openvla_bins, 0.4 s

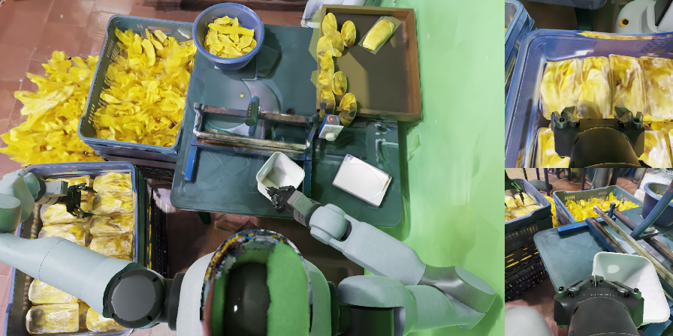R 48 69 1199, -52 -26 81, 62 -77 14, 3. L -571 130 1326, 34 25 91, 7 95 -29, 81. Camera 1297, 1 -29 -96

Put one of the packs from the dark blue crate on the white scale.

128 129 132 128 128 128 0 134 132 144 128 128 128 197
